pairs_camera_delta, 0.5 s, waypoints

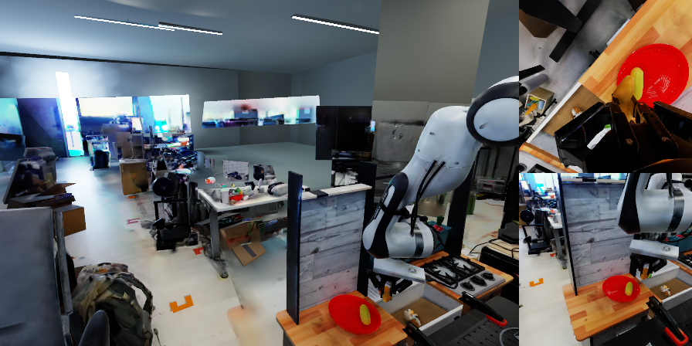R 434 417 853, 2 95 30, -93 -10 36, 21. Camera 841, 0 -97 -23

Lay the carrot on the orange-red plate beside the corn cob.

position x=-112 y=+39 z=+31 rotation rx=+7.0 ry=-5.7 rz=-4.5 grip=-21
